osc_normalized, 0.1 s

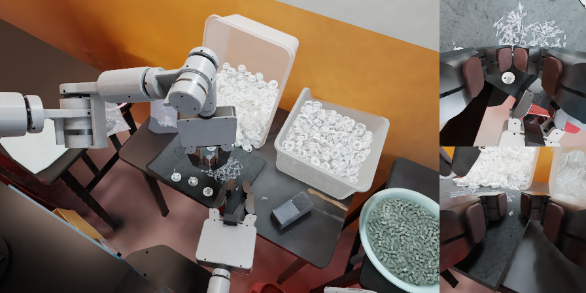R 474 -103 31, 93 30 -20, 31 -95 4, 33. L 471 5 61, -1 0 -100, 53 -85 0, 12. Camera 75 -252 932, 47 26 -85, 49 -87 0

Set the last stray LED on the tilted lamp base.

[0.000, 0.001, -0.004, 0.000, 0.000, 0.000, 0.37, 0.000, 0.000, 0.000, 0.000, 0.000, 0.000, 0.77]
